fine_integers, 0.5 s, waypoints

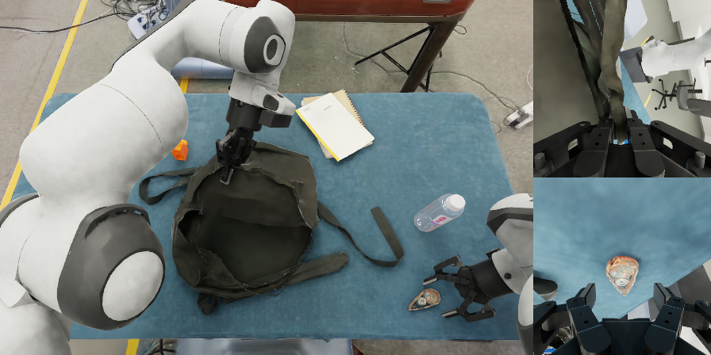R 261 -417 40, -26 59 -76, -92 -40 1, 65. L 491 69 235, -73 30 -62, -48 42 77, 8. Camera 216 -19 861, 39 1 -92, 1 -100 -1
26148,-41700,3959,-22071,14571,8208,6513,49142,6879,23508,11303,-21325,-9073,814

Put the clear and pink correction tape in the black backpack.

26347,-41499,2359,-22118,14840,7716,6469,49125,6947,23547,11304,-21326,-9078,20
